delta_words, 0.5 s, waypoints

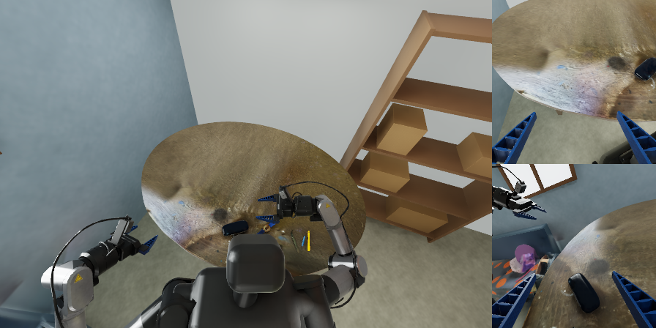R 65 845 440, -98 21 6, 12 29 95, 101. L -412 827 321, 32 60 74, 92 -2 -39, 101. Camera 1039, 0 77 64, 100 0 0

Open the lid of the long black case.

R left 115 down 32 near 45 tipaway 6 ccw 20 tipright 16
